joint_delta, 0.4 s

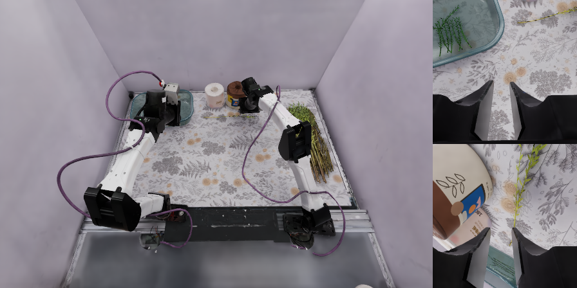R joints 28 146 140 -55 8 107, 544 -7 86, 50 8 -86, -85 -13 -51, 29. L joints -4 69 63 -31 3 2, 348 271 230, 81 -10 -58, -13 -99 0, 22. Camera -145 41 850, 51 7 -86, 9 -100 -3

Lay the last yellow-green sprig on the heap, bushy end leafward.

R505547493529521555501 L500500500500500500501
